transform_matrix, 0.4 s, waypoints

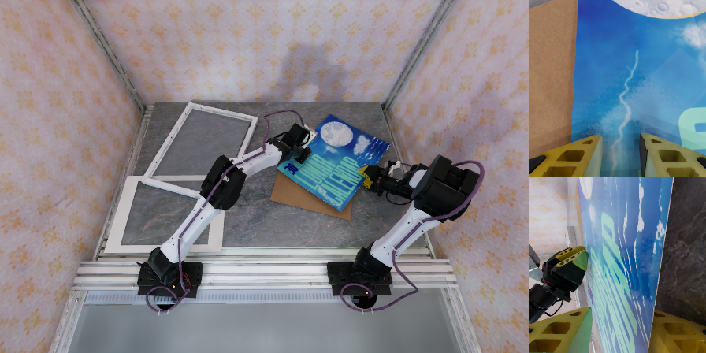R 355 -379 35, 61 70 -38, -26 -28 -93, 30. L 482 -164 18, 50 -48 -72, -69 -72 0, 24. Camera -112 3 852, 49 0 -87, 0 -100 0
right matrix: 0.753 -0.257 0.606 0.355 -0.658 -0.279 0.699 -0.379 -0.011 -0.925 -0.379 0.035; gripper: 0.030
left matrix: 0.521 -0.693 0.499 0.482 -0.498 -0.721 -0.481 -0.164 0.693 0.002 -0.720 0.018; gripper: 0.024

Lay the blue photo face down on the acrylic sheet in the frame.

right matrix: 0.753 -0.235 0.614 0.360 -0.658 -0.254 0.709 -0.381 -0.011 -0.938 -0.346 0.047
left matrix: 0.528 -0.699 0.482 0.480 -0.514 -0.715 -0.473 -0.162 0.675 0.002 -0.737 0.008
